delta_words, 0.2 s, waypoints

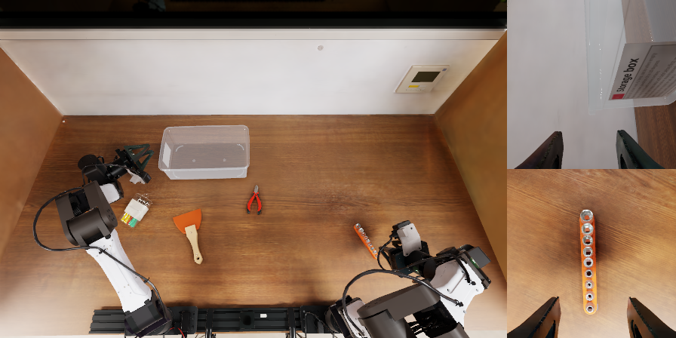R 405 794 162, -22 82 52, 93 1 38, 45. L -367 796 499, 76 1 65, 1 100 -2, 35. Camera 896, 1 88 47, 100 -1 0

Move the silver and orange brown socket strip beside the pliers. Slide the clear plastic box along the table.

R left 3 down 6 away 3 tipaway 0 close 1 L right 7 down 1 tipaway 0 close 1
